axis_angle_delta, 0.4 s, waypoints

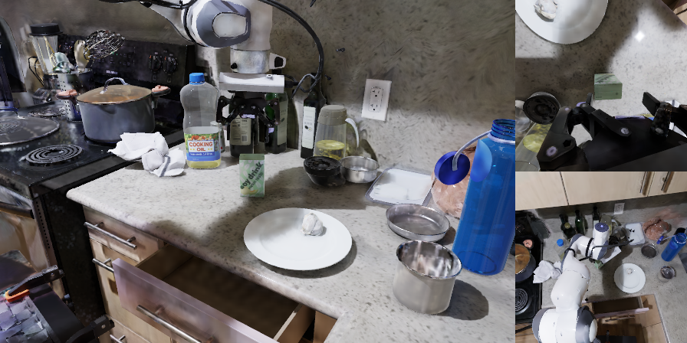R 653 -65 312, 1 5 -100, -63 78 3, 88. Camera 14 -646 624, 69 59 -42, 65 -76 0

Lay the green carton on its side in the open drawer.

position: 1.5 -0.5 0.7; rotation: -0.47 0.10 0.87 6.0
